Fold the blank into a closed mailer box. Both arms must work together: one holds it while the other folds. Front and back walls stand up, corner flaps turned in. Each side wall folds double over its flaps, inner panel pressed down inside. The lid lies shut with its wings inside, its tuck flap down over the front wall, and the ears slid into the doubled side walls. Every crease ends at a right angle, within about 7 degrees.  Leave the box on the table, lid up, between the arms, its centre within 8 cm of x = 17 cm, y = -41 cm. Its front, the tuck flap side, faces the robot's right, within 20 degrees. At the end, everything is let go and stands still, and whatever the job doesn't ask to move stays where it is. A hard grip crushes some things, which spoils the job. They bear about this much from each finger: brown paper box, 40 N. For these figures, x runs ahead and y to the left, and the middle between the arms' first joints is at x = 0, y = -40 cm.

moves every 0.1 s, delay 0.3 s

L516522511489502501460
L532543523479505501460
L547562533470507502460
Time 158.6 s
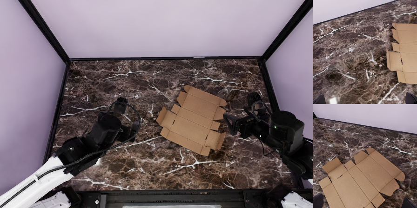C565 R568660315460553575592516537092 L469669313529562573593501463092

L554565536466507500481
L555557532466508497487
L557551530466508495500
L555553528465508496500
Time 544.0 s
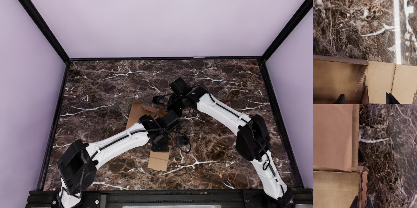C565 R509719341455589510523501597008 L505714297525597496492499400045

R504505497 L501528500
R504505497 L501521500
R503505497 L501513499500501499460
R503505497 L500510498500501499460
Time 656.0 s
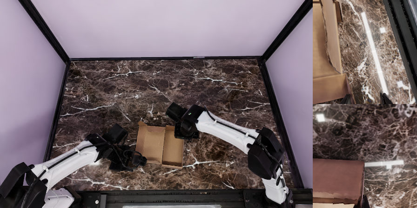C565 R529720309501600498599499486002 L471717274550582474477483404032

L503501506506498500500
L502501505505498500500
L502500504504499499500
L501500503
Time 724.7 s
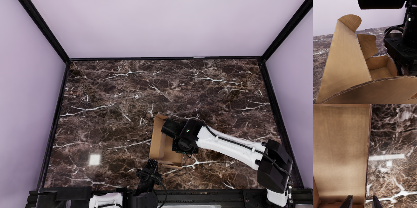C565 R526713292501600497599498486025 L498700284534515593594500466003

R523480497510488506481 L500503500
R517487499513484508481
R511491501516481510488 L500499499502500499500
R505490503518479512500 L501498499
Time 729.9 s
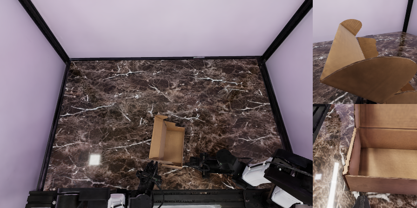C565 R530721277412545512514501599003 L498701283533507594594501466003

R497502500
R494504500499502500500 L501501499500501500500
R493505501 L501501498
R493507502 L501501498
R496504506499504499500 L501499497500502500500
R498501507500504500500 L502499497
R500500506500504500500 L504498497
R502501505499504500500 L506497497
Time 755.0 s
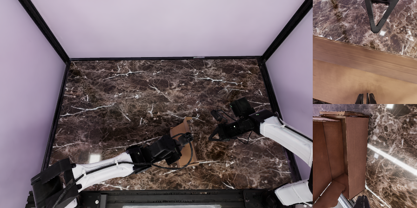C565 R556707302436575486574566513002 L525702294571562534543500410003

L503492502502499497500
L502495502
L500497501
hold
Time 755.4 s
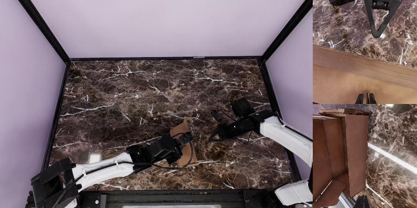C565 R556707302436575485574566512002 L526700294573559535543500410003

hold
hold
L501501501
L503502501
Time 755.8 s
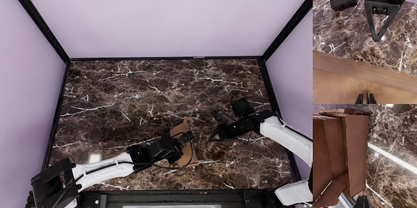C565 R556707302436575485574566512002 L527699295573558535544500410003

L505503502
L507504503
L507508502
L507512502
L506514501
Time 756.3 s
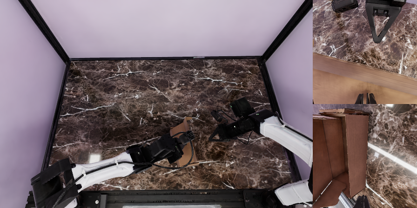C565 R556707302436575485574566512002 L528698295574557536544500410003

L507514500
L507512500
L507512500
L506512499
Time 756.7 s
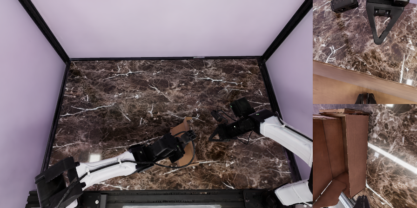C565 R556707302436575485574566512002 L529700296573558536544500410003

L506513498
L506513498
L506513498
L506513497
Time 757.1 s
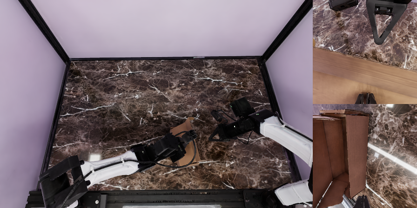C565 R556707302436575485574566513002 L530702297573557537544500410003

L506513497
L506513497
L506513496
L507513496
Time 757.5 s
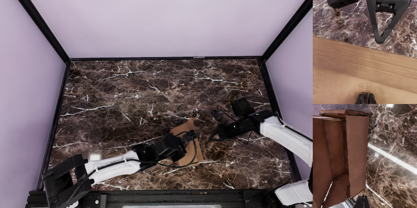C565 R556707302436575485574566513002 L531704297573557537545501410003

L507513496
L506511496
L505509495
L504507494
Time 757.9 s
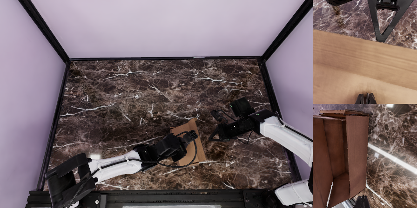C565 R556707302436575485574566513002 L532706298573557537545501411003

L504507494
L503506495
L501505496
L500502499
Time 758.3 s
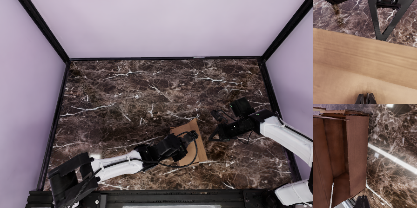C565 R556707302436575485574566513002 L533707297573557537544501410003

hold
hold
L501503500
L501505500499501501500
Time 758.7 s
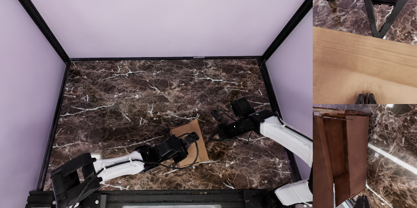C565 R556707302436575485574566513002 L533708297573558536544501410003

L502507500
L503507500499501502500
L503510501498500503500
L504512501498500505500
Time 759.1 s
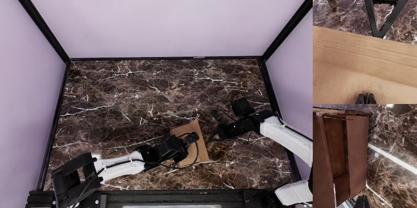C565 R556707302436575485574566513002 L533709297573558536544500410003

L501513499497500505500
L498515498497501506500
L495515496497501506500
L496514497497501505500
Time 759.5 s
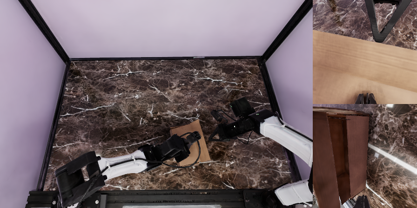C565 R556707302436575485574566513002 L536710298572559536544500410003

L496514497498501505500
L496513497498501505500
L496513497498501505500
L497512497498501505500
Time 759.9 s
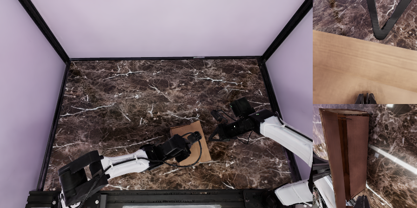C565 R556707302436575485574566513002 L536713298571561535544500410003

L497510497498501505500
L496509497498501504500
L495508497498501504500
L495508497498501504500
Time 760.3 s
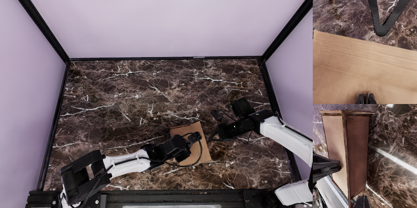C565 R556707302436575485574566513002 L536714298570562535544500410003

L495508496498501504500
L496507497499501503500
L497505497
L498504498
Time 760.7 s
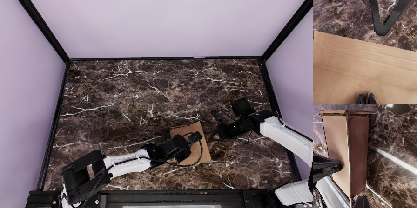C565 R556707302436575486574566513002 L536715298569563534544500410003

L498503498
L498503498
L498503498
L498503498
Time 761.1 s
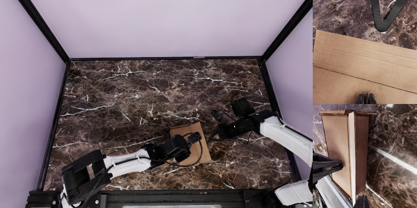C565 R556707302436575486574566513002 L535715298569564534544500410003

L498503498
L498503498
L498503498
L498503498
L498503498
L498503499
L496498496501501504500
L494494494503502507500
R499495501500500498500 L487491488508504514500
R498490502501501495500 L481489482513506521500
R495486502502501491500 L476488479517507526500
R492484500502501488500 L474488481519507528500
R487488496502501486500 L473489486520506528500
R486492495501501485500 L471490489521506528500
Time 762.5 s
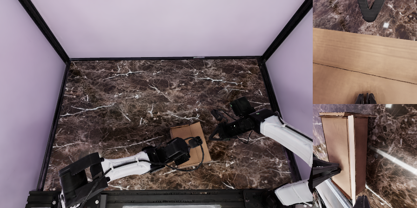C565 R556706304438577487576563513002 L532715292562570535537513408003

R482501494501502486500 L473493492520505525500
R478509495501502486500 L474495494518504523500
R487515497499503489500 L479495500513501516500
R496517500498503492500 L484495504508499511500
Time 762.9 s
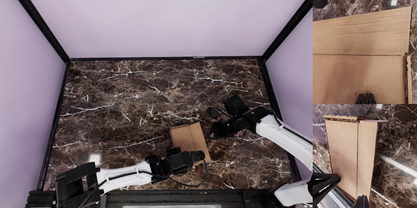C565 R550702303447584489583554517002 L527715285549577542522535409003

R504513504499504495500 L487495505505498507500
R504509505500503498500 L489495505503498506500
R503507504 L489494505503498505500
R502507503 L490494505502498505500
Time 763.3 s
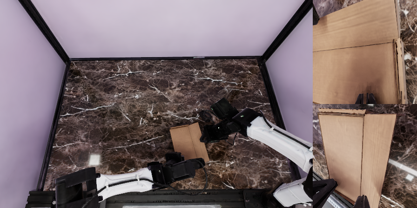C565 R546705300454588489587547516002 L525715284543577547516545412003

R503507501 L490495506502498505500
R502507501 L490494506502498505500
R502508500 L491495506502498504500
R502508500 L493495505502498503500
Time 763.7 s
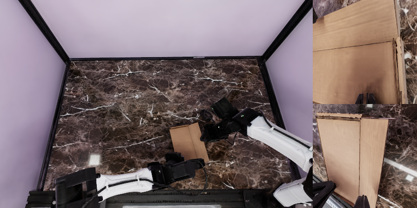C565 R546705301454588490587547516002 L525716284542577548515546412003

R503507499 L496495505
R502505499 L499495504
R501502500 L501496503
L504496502
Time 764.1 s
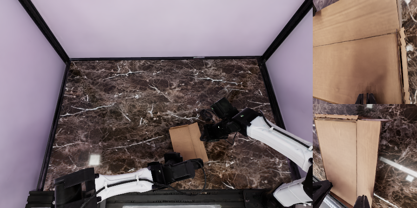C565 R546706302455588490587547515002 L522715284538579548513547413003

L505496502501500497500
L505496501501500497500
L506496501500500497500
L506496501500500497500
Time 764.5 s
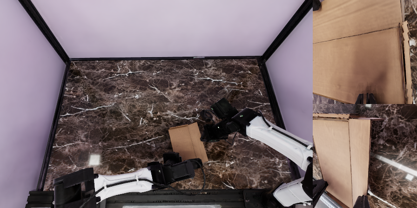C565 R547707302455589490588546514002 L521715284536579549513548413003

L506496501500500497500
L505496501500500497500
L505496501500500497500
L505497501500500497500
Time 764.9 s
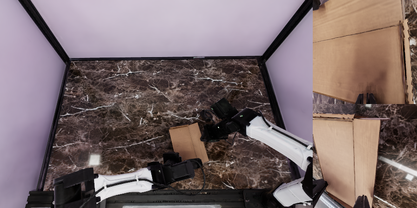C565 R547707302455589490588546514002 L521715284536579549513548413003

L505498501500500497500
L505499500
L503501500
L503502500
L503503500
L503503500
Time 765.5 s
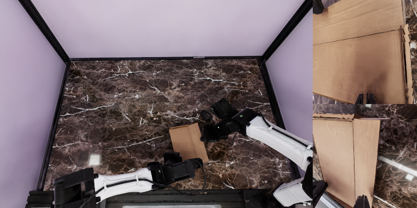C565 R547707302455589490588546514002 L522715284538578550514548413003

L504503500
L505503500
L505504500
L503506500
L501508499
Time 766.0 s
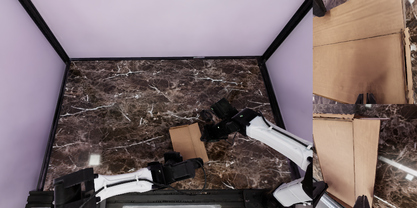C565 R547707302455589490588546514002 L523714285539578550515548414002

L500509499
L500509499
L500509499
L500508499
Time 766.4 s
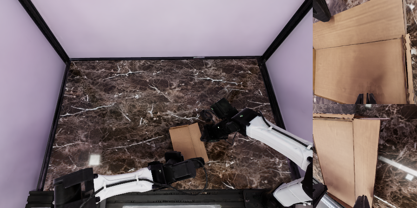C565 R547707302455589490588546514002 L523713285539577550515548414002

L500505499
hold
hold
hold
hold
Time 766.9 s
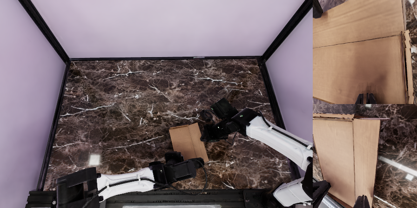C565 R547707302455589490588546514002 L523715285538578550514548413002

L500501500
L500503500
L500504500
L500505500
L499506500
L499507500
L499507499
L499507500
L499507500
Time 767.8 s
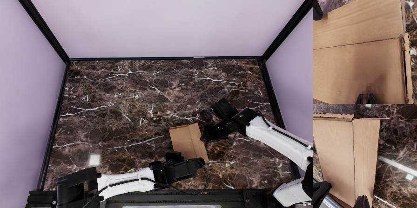C565 R547707302455589490588546514002 L524716285539578549515548413002

L499507500
L498507499
L498507499
L497507499
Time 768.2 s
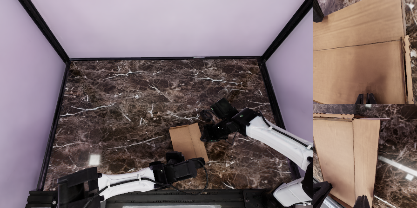C565 R547707302455589490588546514002 L524716285539577550515548413002

L497507500
L497507500
L497507499
L497507499
L496506499
L496506499
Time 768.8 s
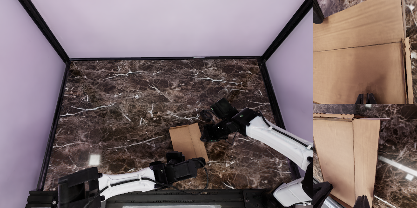C565 R547707302455589490588546514002 L525716285540577550515548414002

L496506499
L496506499
L496506499
L496506499
L496507499
L496508499
L496509499
L496510498
L496509498
L496509498
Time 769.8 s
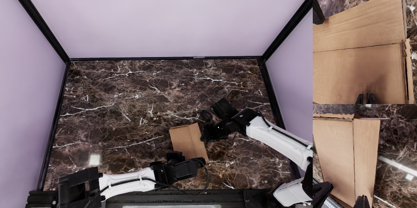C565 R547707302455589490588546514002 L525716285540577550516548414002

L495509498
L495509498499500503500
L495509498499500503500
L495509498499500503500
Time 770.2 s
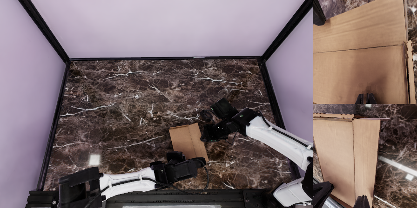C565 R547707302455589490588546514002 L526716286540576551516549414002

L494509498499500503500
L494509498499500503500
L494509498499500503500
L494510498499500503500
L494509498499500503500
L494510498499500503500
L494510498498500503500
L494510498498500503500
L494509498498500503500
R497500500 L494509497499500503500
R493501499 L494509497499500503500
R495504500 L494509498499500503500
R498506502 L494509498499500503500
R499507502501500502500 L494509498499500503500
R500509502501500503500 L494509498498500503500
R501511502501500504500 L494510498498500503500
R502513500500500505500 L494510498498500503500
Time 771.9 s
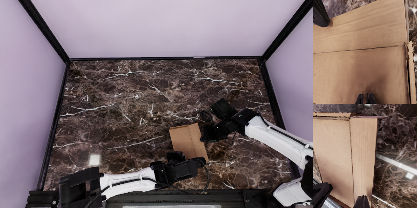C565 R546708301456589489588546513002 L526716286540576551516549414002

R502512500500500505500 L494509497499501503500
R501512501500499506500 L494509498499500503500
R499508500501498505500 L494509498499500503500
R498506499501498504500 L494509498499500503500
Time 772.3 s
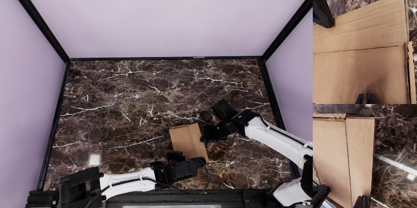C565 R547710302454588489587547512002 L526716286540576551516549414002

R497504499501497503500 L494509498499500503500
R498503499501498503500 L494509498499500503500
R498504498501498503500 L494509498499500503500
R498503498501498502500 L494509497498500503500
